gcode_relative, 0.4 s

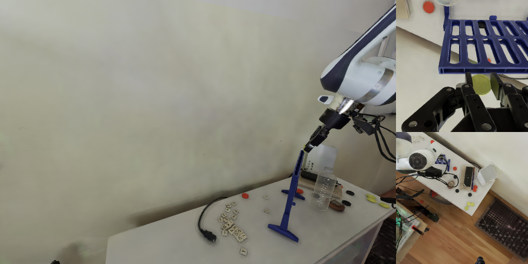R 513 -94 286, 33 22 -92, -54 84 0, 31. Camera 115 542 539, 89 -34 -30, -36 -93 1

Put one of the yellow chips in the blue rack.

G91 G1 X3.5 Y2.8 Z-9.0 A0.0 B0.0 C0.0 S0.0
